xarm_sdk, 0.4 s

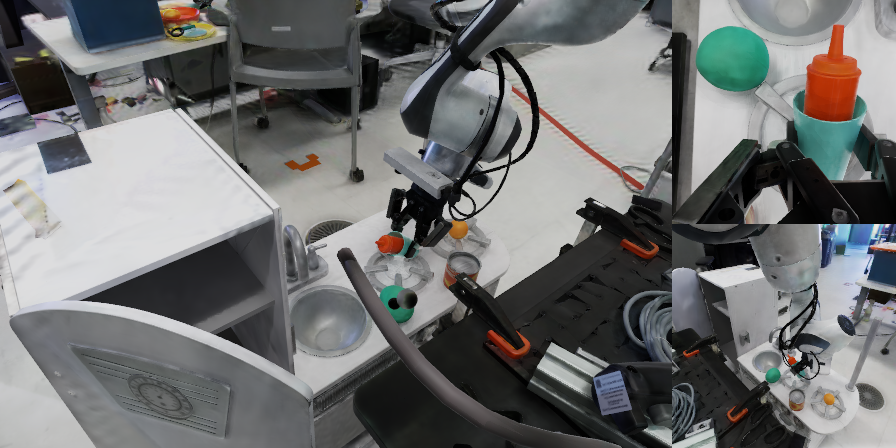R 612 -2 74, 0 46 -89, 100 6 2, 45. Camera 124 463 685, 65 -41 -64, -54 -84 0
arm.set_servo_cartesian([611.5, -1.9, 73.7, 178.4, -27.4, 93.9])
arm.set_gripper_position(430)

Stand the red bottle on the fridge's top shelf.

arm.set_servo_cartesian([610.8, -0.7, 65.6, 178.5, -5.0, 100.5])
arm.set_gripper_position(49)
